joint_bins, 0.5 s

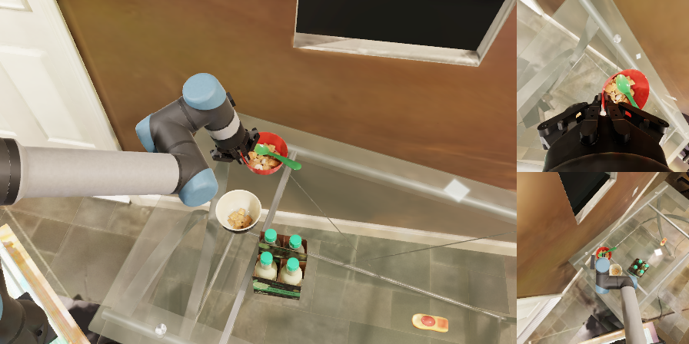R joints -196 -68 105 -142 -91 -86, 645 -53 129, 25 -9 -96, 91 -33 27, 5. Camera 229 -559 1083, 37 40 -84, 73 -68 0

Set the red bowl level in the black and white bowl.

103 94 177 113 135 104 0
